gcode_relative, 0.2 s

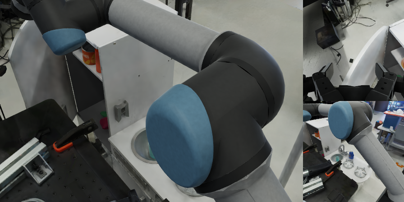R 953 223 446, 70 -1 -71, -26 -93 -25, 74. Camera 118 403 914, 58 -41 -70, -58 -81 0

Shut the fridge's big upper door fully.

G91 G1 X-0.8 Y-0.4 Z0.3 A-0.5 B0.0 C0.0 S73.7
